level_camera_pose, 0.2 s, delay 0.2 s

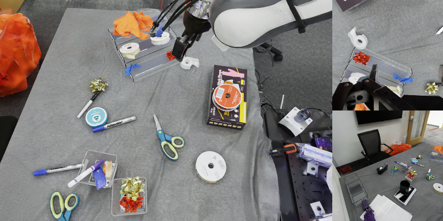R 64 474 448, -11 98 15, -59 6 -81, 87. Camera 742, 0 89 46, 100 0 0
R516618362489598515441506419087

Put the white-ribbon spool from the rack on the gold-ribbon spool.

R510629379486598516436504424088
